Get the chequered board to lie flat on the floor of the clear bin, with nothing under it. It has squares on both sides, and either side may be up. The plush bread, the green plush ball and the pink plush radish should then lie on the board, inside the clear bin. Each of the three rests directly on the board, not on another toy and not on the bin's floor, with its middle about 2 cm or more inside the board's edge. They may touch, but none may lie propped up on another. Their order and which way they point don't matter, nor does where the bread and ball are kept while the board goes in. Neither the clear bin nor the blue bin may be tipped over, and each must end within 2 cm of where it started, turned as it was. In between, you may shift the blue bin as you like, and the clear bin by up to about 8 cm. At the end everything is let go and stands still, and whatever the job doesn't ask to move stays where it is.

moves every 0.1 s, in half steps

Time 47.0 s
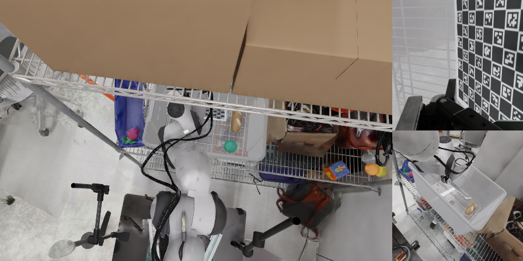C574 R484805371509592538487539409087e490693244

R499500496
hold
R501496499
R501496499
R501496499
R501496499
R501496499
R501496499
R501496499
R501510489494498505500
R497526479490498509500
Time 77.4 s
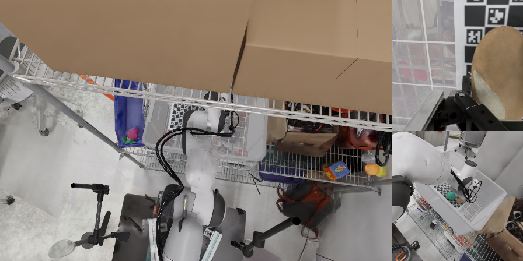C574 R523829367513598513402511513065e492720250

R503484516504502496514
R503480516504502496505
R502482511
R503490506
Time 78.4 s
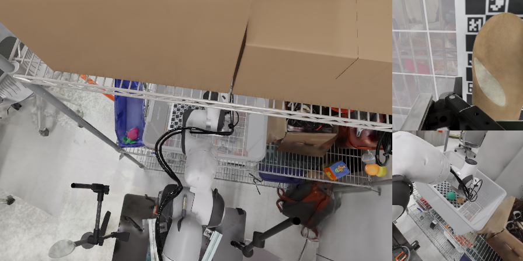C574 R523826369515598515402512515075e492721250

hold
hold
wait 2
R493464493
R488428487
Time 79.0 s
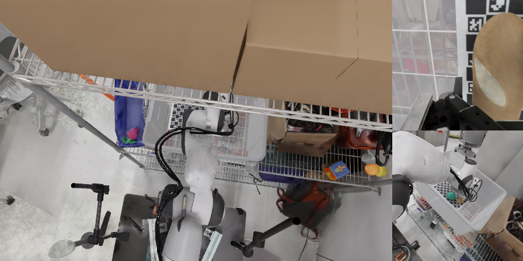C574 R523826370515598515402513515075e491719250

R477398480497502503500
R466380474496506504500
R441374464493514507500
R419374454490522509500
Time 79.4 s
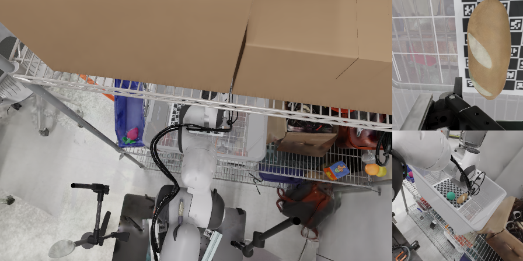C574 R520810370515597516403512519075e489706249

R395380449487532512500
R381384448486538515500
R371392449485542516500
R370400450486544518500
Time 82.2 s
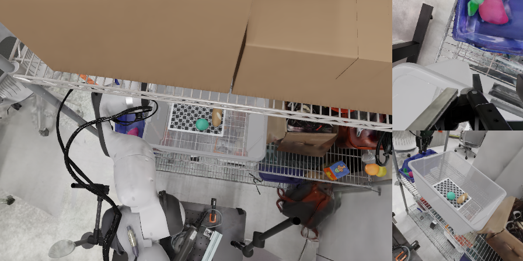C574 R431768346491598485479513597038e460683240

R429552486480530510494
R433556488480530510500
R434560489480532510500
R440552490482528510500
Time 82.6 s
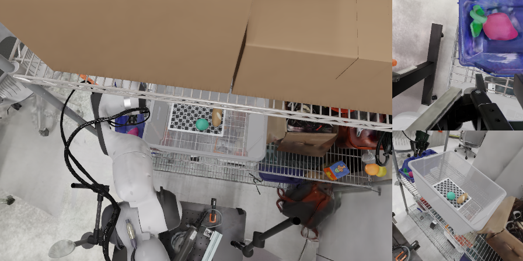C574 R425777343488597479494521598035e458688243

R440560490481530509500
R437564487480532510500
R440558490481528509500
R441562491481528509500
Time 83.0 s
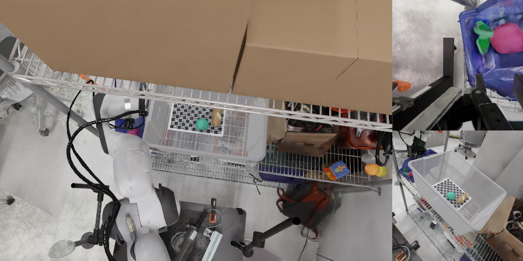C574 R418789340483595472511530595035e456694245

R442560493482528510500
R445554493484526509500
R452542497487520509500
R456532502490518509500
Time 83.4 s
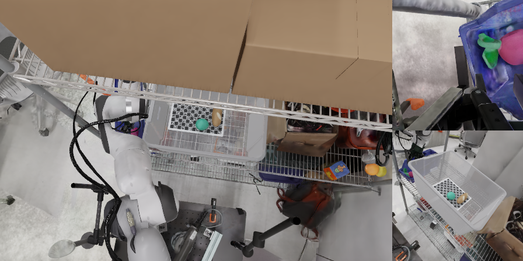C574 R414798337480593468523536590035e455700247

R457524503491514511500
R460520503492512509500
R463516504494510511500
R464514505494510511500
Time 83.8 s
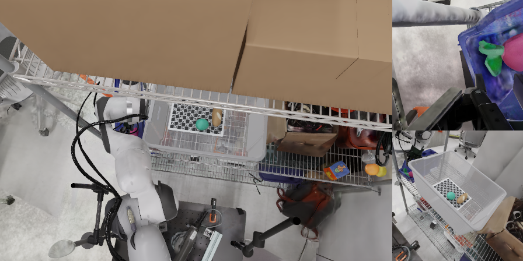C574 R412801336478592466529539588035e454703248

R464512505494508511500
R466510507495508510500
R464512505495508510500
R466506507497506511500
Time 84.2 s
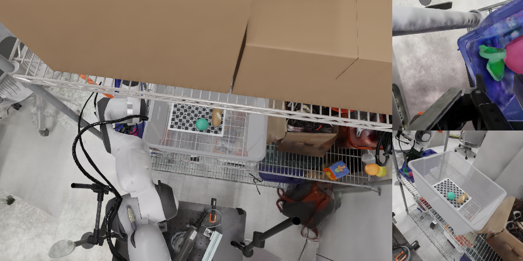C574 R411804335477591465533541585035e454705248

R468502507498504513500
R471498510499502511500
R472496511499502511500
R472494511499500511500
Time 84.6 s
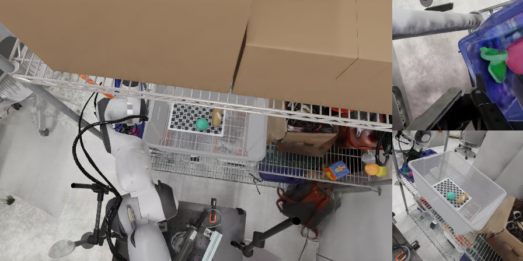C574 R410805335476590465534542584035e454705248

R472494511499500511500
R478496509500500508500
R487496506500498506500
R494496503
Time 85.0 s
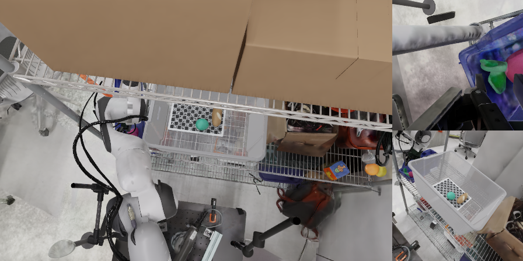C574 R407805336472590465533543584035e454708249

R500496500
R501496499
R503498497
R503498497
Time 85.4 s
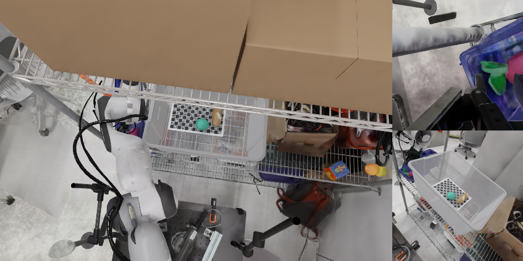C574 R407804337472589465532543584035e454709249

R503500497
R503500497
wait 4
R492520488499498501500
R485538484497496503500
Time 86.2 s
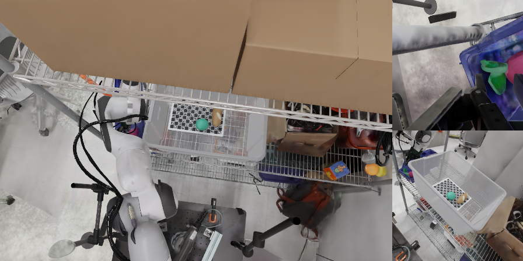C574 R407804336472589465532543585035e454709249

R484542482
R484548482497498503500
R485544486
R485538492500500503500
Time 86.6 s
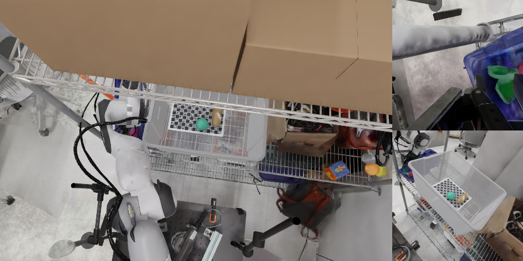C574 R405810333472588461529546584035e453711249

R486534496
R487524501
R489520502
R489518502
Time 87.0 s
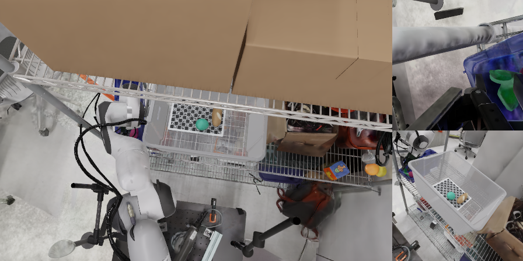C574 R404814331473588460529547583035e452713249

R489520502503500503500
R489522499
R487526498
R489520502
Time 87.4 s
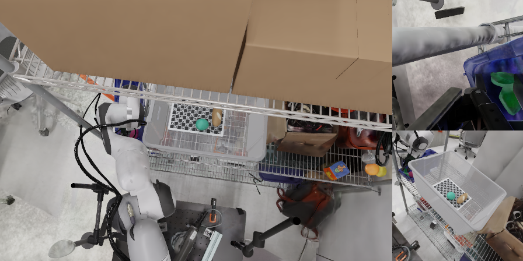C574 R404816330473587460528547583035e452714249

R490514504
R490510507
R491506508
R491506508
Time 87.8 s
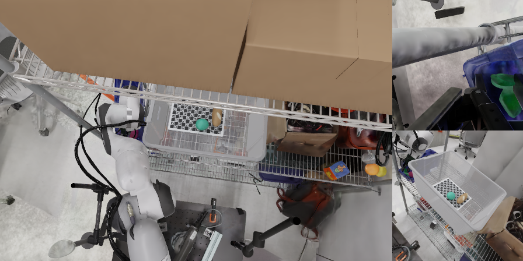C574 R404817330473587460528547584035e451714249

R491506508
R493506504
R496504501
hold
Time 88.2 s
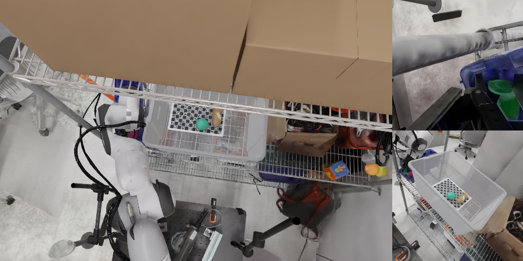C574 R402818331472588461528546584035e451714249

hold
R503498500
R504498499
R504498499
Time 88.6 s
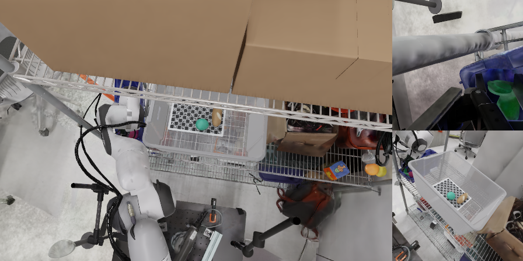C574 R402818331471588461528546584035e452714249

hold
hold
hold
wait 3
R501498499500500497464
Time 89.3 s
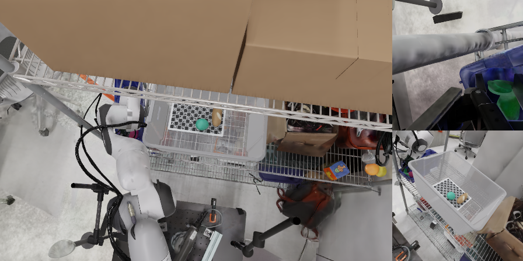C574 R402818331471587461528547584034e452714249

R501498499500500497464
R501498499500500497467
R501498499500500497477
R501500499499500499483
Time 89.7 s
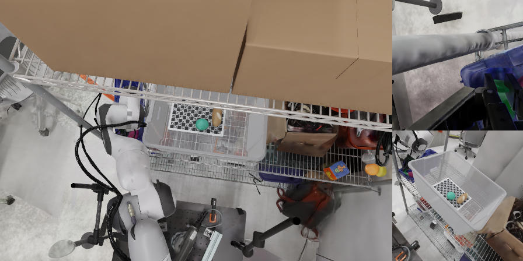C574 R402817331471588461528546584016e452714249

R501502499499500499483
R501502499499500499483
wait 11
R501470504
R503438506
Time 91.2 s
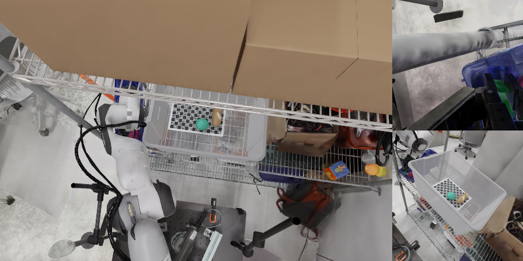C574 R402817330471587461529547584016e452713249

R505394514503504500490
R509356525506508500490
R517332531508514500490
R522324531508516500490
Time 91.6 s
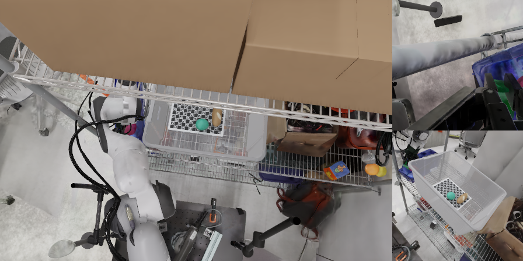C574 R402799335471589465532544584016e453706248

R528328528510520502490
R530334527510522502490
R534340526511526503490
R537344526511528503490
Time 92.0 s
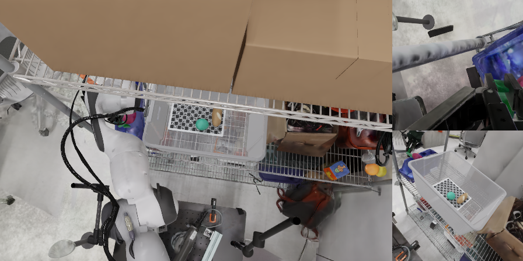C574 R406775342469591474541538583016e455694245

R544358525510530505490
R550370525510530505490
R557396522505530506490
R563416519504530507490
